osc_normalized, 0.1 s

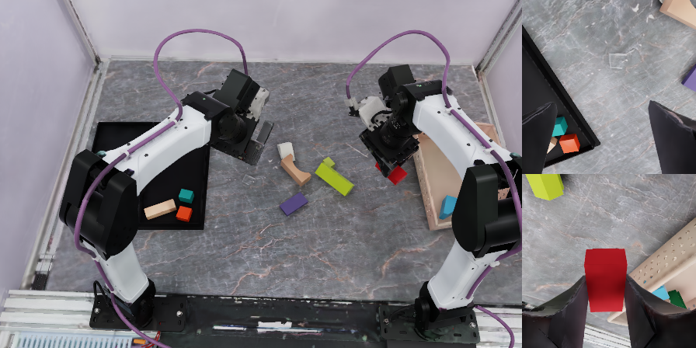R 321 -234 121, 14 8 -99, 64 -77 3, 31. L 340 109 136, 42 -17 -89, -42 -91 -3, 83. Camera -184 24 955, 50 3 -87, 4 -100 -1

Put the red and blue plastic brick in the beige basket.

[0.015, -0.089, 0.002, 0.002, 0.001, 0.010, 1.00, 0.017, -0.081, -0.018, 0.011, 0.014, -0.059, -1.00]
